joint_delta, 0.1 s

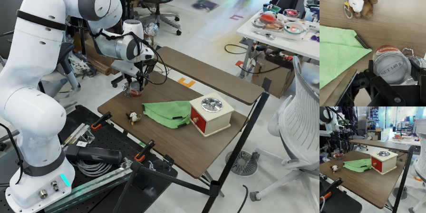R joints 11 33 6 -119 -7 151 11, 553 180 101, -1 1 -100, -20 98 1, 65. Camera -147 -630 939, 54 50 -67, 68 -73 0

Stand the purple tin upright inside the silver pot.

R534531496568498470543459
